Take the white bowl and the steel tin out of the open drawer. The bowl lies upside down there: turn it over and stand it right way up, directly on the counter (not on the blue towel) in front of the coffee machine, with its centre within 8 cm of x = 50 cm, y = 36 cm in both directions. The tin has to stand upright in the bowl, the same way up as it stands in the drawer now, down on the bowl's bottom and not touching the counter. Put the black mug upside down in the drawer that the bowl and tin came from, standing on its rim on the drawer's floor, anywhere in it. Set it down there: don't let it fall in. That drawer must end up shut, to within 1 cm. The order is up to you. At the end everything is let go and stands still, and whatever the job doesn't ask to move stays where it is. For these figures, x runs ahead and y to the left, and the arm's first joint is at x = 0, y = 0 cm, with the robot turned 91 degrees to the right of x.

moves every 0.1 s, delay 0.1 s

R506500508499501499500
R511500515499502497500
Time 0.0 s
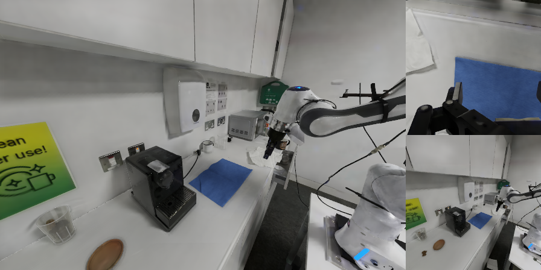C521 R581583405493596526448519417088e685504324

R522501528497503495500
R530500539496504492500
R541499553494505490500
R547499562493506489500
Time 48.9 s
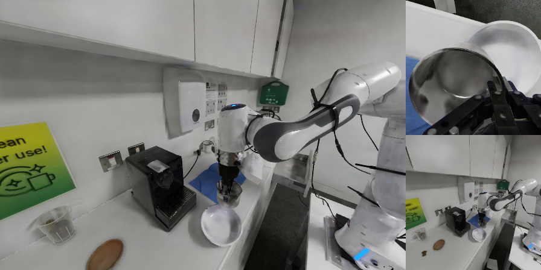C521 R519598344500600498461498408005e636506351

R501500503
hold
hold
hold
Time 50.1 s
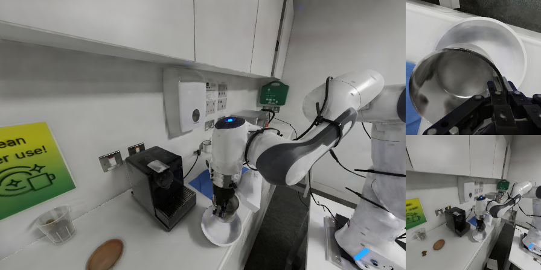C521 R512607330500600507461507408005e626511353

R494534494499501497495
R496528500
R497520500
R497514499
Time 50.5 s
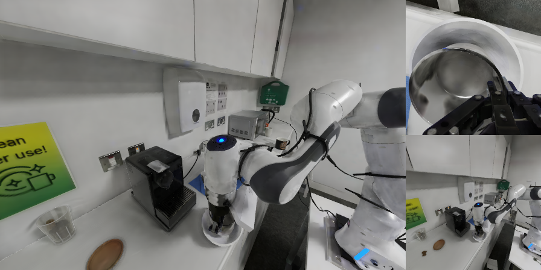C521 R511616329503600507460508409005e620515355

R498511498
R499510498
R500508498
R500506499
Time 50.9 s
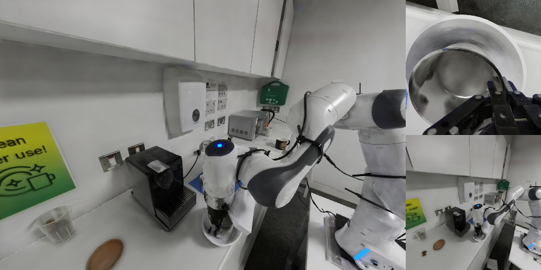C521 R510619329503600507460507409005e618516356

R501504499
R501503499
R501502499
R501502499
R501502499
R502502499
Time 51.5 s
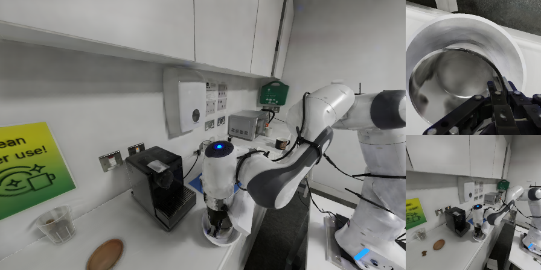C521 R510620329503600506460507409005e618517356

R502502499
R502501500
hold
hold
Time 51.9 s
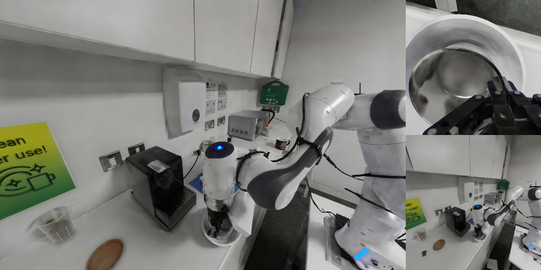C521 R510620328503600506460507409005e618517356

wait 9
R501500500500500500530
R501500501500500500530
R501500501500500500529
R500499501500500500520
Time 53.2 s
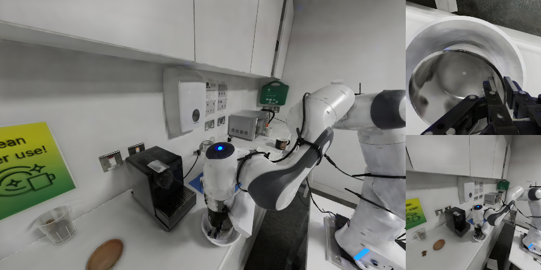C521 R511621328503600506460507409024e618517356

R500498501500500500511
R499497500
R500498500
hold
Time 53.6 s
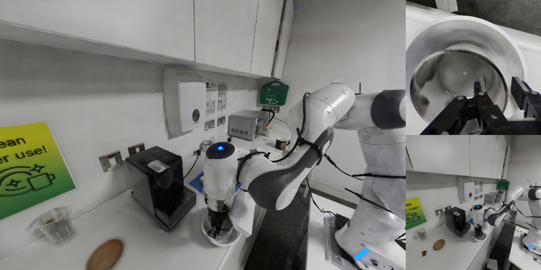C521 R511620329503600507460507409035e618516356

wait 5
R500490499
R500479498
R505465504499500498500
R511455510498499497500
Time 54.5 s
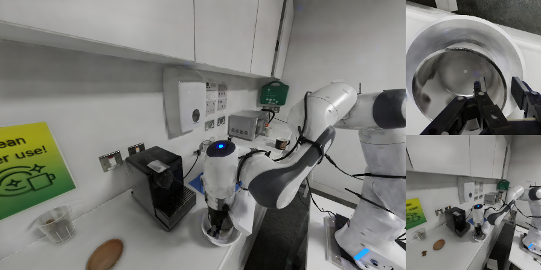C521 R511617329503600506459507409035e621515355

R527457528495498494500
R541464545492498491500
R555474559490498490500
R565482565489498489500
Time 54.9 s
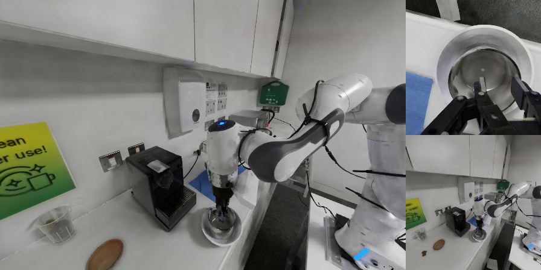C521 R519605339510600499459503409035e628510355

R570488566488498491540
R573489564487498492540
R574491563486498495540
R574491563486498497540
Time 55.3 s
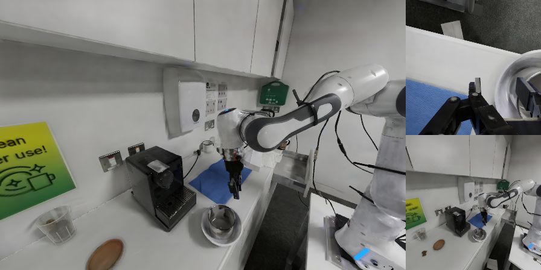C521 R539603361519597485459494409055e640505354

R573492562485499500533
R573493561484499502524
R572495559484500505515
R572496557483500508506
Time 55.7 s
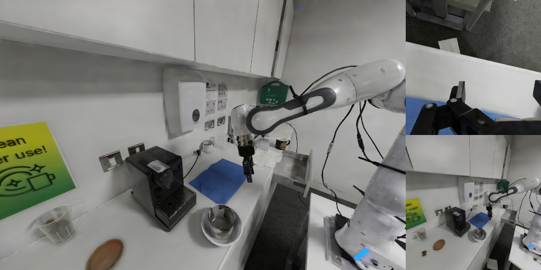C521 R560601382519593469458479412088e648502350

R571497555484501512500
R571498554484502514500
R571498553485503517500
R570499552486504519500
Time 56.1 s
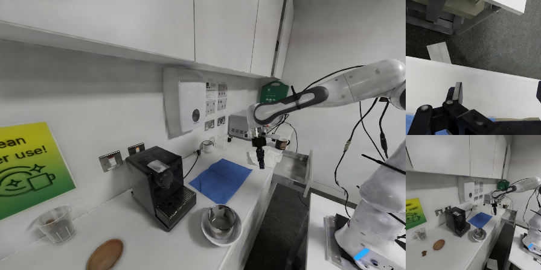C521 R582601401506588453458460419088e654501350

R569500551488505521500
R569501551490505523500
R568501551493506525500
R567502552494507526500
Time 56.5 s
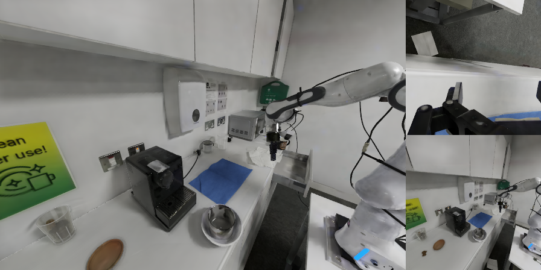C521 R605601419483582445462443427088e659501354

R567504553497508527500
R567506554498508528500
R567507556501509529500
R567506559503509529500
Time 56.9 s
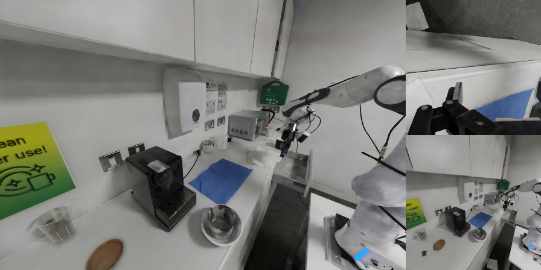C521 R627602434455573448471434431088e665502361

R568506562507510529500
R570507564509511528500
R570508566512511528500
R571510566514511528500e534533564
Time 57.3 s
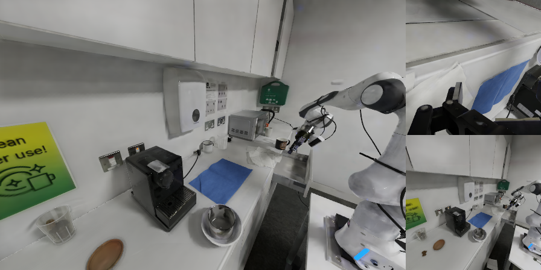C521 R651603453426559467480434427088e674506374

R571511568517511527500e537539564
R572514569518512526500
R571516571521513525500
R570517572523513526500
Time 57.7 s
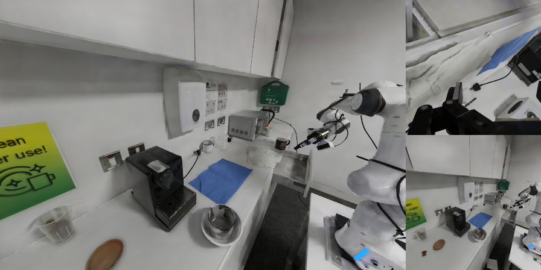C521 R670604469411544490482444419088e684514385

R567519575526513525500
R564520578529513525500
R551521581530510522500
R539521582531508520500
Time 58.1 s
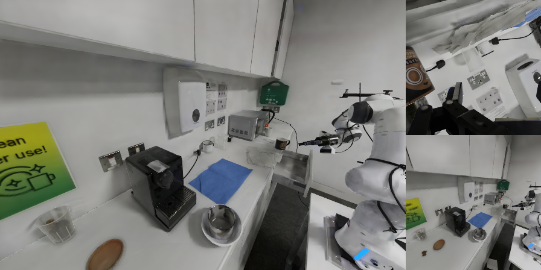C521 R691606491404519518476463410088e697529397

R525520576531504517500
R516519570530502514500
R510517556526500511500
R508515546523500510500
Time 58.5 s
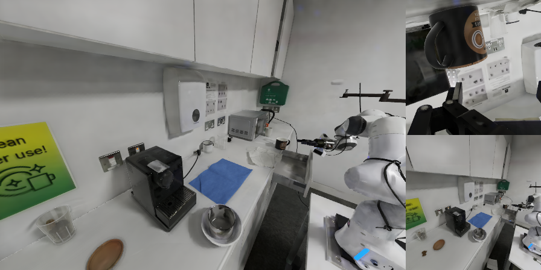C521 R698608512405498530471486405088e707547405

R505513532518499507500
R504512523514498506500
R501511513509497504500
R498510506506497502500
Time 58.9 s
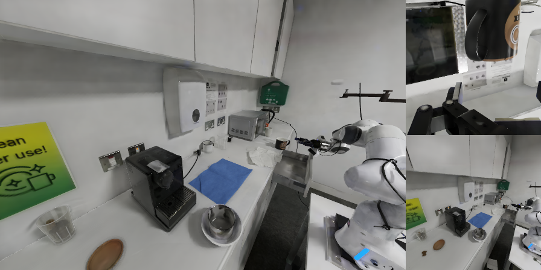C521 R700609520406488531469497405088e711560408

R496510502504497501500
R494509500502496501500
R494509499502496501500
R493510499501496502500
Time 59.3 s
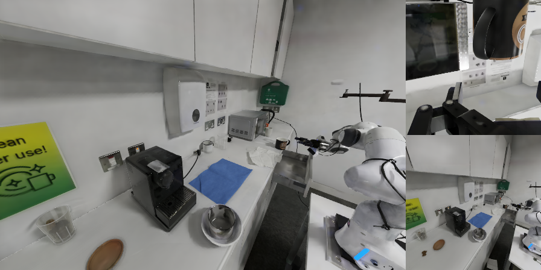C521 R701609521406487531469500405088e712564409

R494511499501497501500
R496510499
R498505499
hold
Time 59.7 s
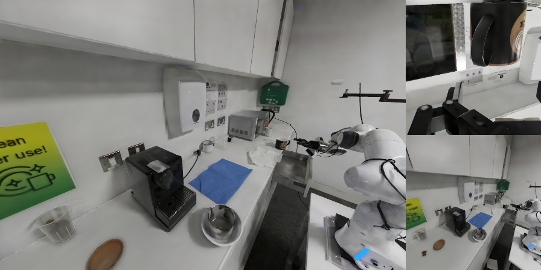C521 R699612521405485528471500404088e712567410

hold
R499498499
R499500498
R499500498
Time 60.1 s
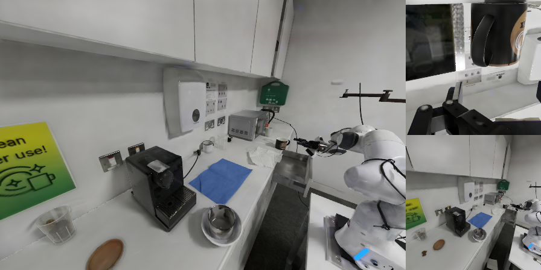C521 R699611521405486528472501404088e712568410

hold
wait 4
R492502502
R484505504
R475509508
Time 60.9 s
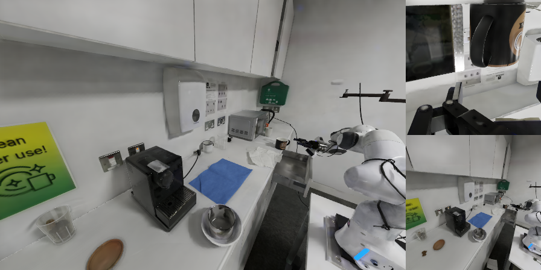C521 R699612521405486527472500404088e711568410

R469511511
R470510513
R474507512
R479503511
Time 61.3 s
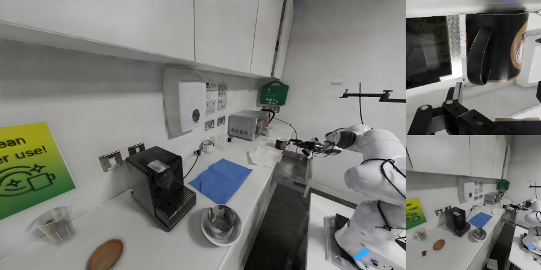C521 R690614523404486526474500403088e709567411

R483501510500503500500
R488499505500503500500
R491499500500503500500
R496500495501504500500
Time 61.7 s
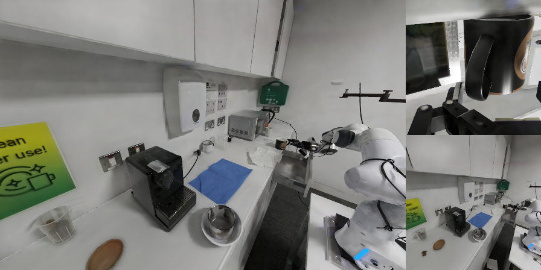C521 R685614523404486525475499403088e707565412

R498501493501504500500
R500501495500504499500
R502501498500503499500
R502501500500503499460
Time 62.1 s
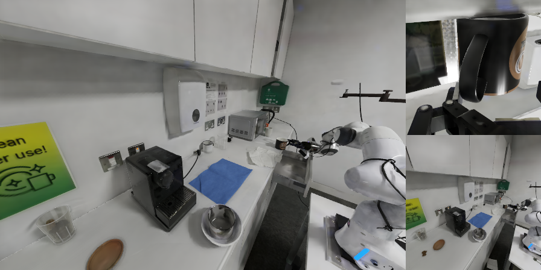C521 R685614521404486526474499403088e707562412

R502502501500503499460
R502502502500503499460
R501503502501503499460
R501502502501502500460
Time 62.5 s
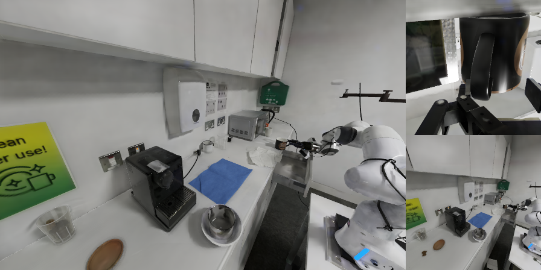C521 R685614521405486527473500404057e707560411

R501501502500502500460
R501500502500501501460
R501499502500501501462
R501498502500501501471
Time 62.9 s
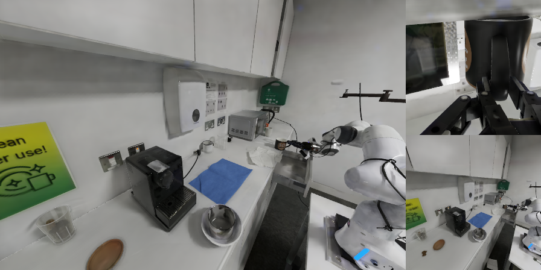C521 R685615521405486528472500404019e707560411

R501499501500500501481
R500499501500500500481
R500499501500500500481
R500499501
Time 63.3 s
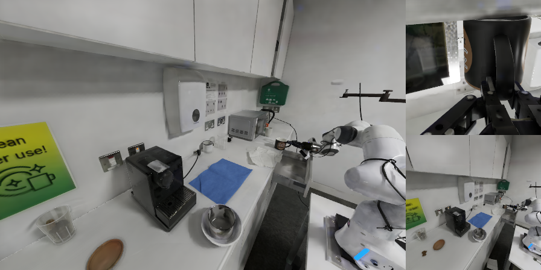C521 R685614521405486528472500404019e707559411

R500499501
R500499501
R500499501
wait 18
R501494500
R501490500
R505482499499500496490
R510476497497500492490
R514471494495500486490
R516469490493500481490
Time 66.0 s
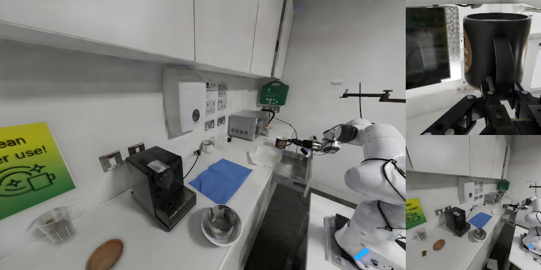C521 R688609522405491529471502404019e705554410

R511468478494504477490
R504469467495508475490
R496472454498512472490
R490474443501513469490
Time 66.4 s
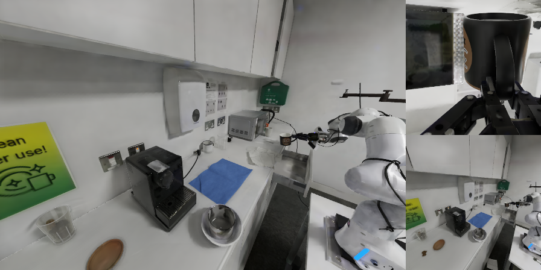C521 R693598520407515534466505406019e699538402

R486478438503512466490
R484482436503511465490
R484487438504509465490
R486489443504507464490
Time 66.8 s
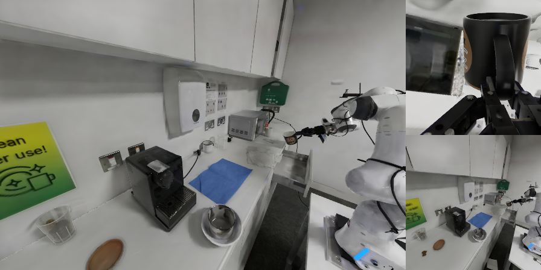C521 R692590509422542546459521411019e686515385

R489492448504505464490
R492493453504503463490
R495494458504502462490
R497495463504501462490
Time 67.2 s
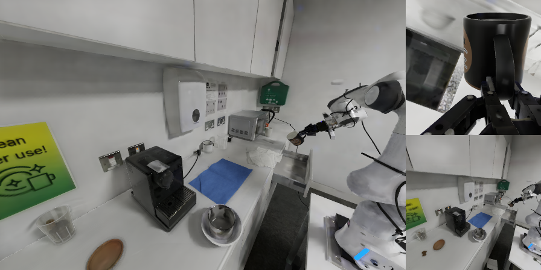C521 R691587498444564552464538415019e675503365

R497495468504501461490
R498495472504501462490
R500495476504500462490
R502494480504500462490
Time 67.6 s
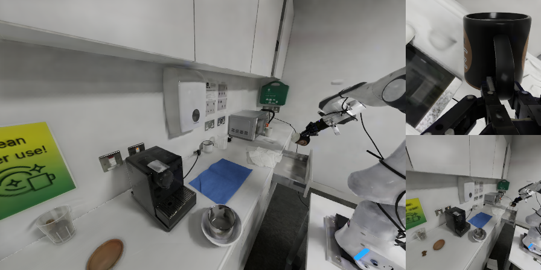C521 R691586491472578556479552417019e669500351

R505495484504499462490
R507495488505498462490
R509499493503496462490
R510502498501494462490
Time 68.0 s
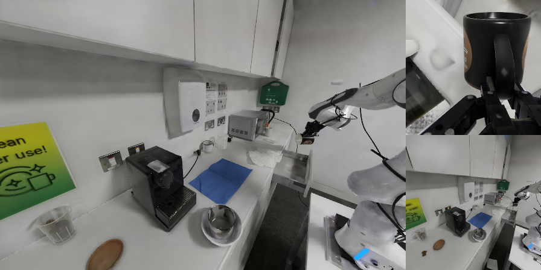C521 R692587487501581559500559419019e664499345

R513508506495491464490
R514513513490489467490
R519518523484488471490
R522522533479488475490
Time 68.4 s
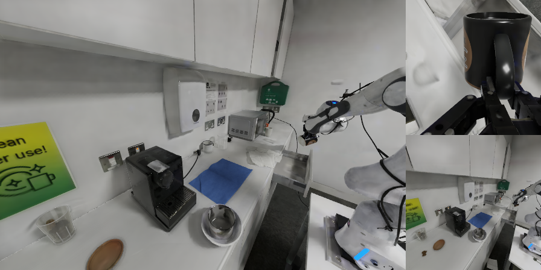C521 R695592486524582552527546416019e661500349

R527527547476487480490
R529530559475486484490
R532536567476485490490
R533541572478484495490
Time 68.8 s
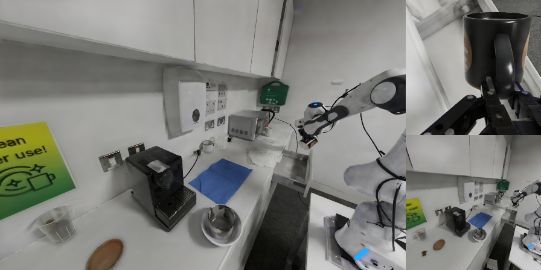C521 R702603495536588531545513412019e672504366

R534546572480481500490
R533549571482479503490
R534550569484478506490e555560573
R535549567486477508490e549567568
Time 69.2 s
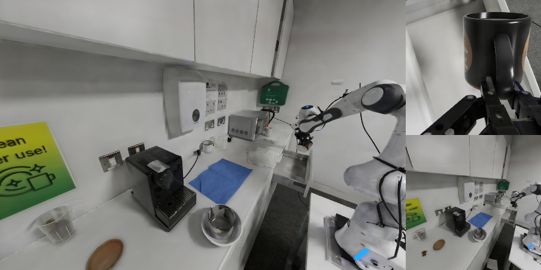C521 R710616508530593520558499419019e687514383

R535549562489478510490
R534548558491478512490
R530548549494482511490
R526547541496486510490
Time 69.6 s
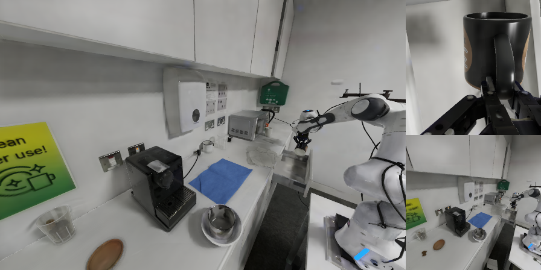C521 R719630521518597514573497432019e698529398

R518547533498491507490
R512546526499494504490
R507542522500496502490
R507538518500497501490
